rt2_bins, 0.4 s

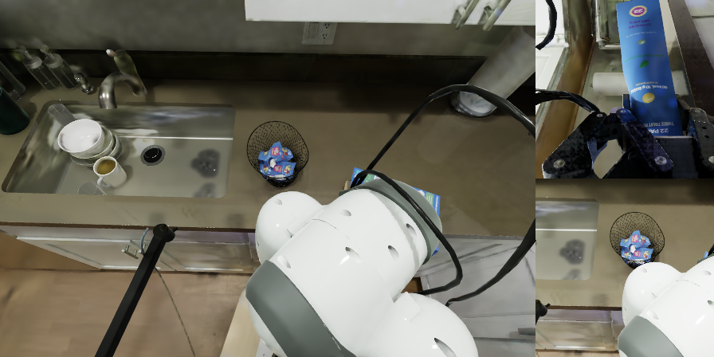R 342 16 57, 73 -68 9, 10 -2 -99, 49. Camera 41 236 813, 45 14 -88, 29 -96 0

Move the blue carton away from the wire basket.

0 131 128 119 128 128 128 115
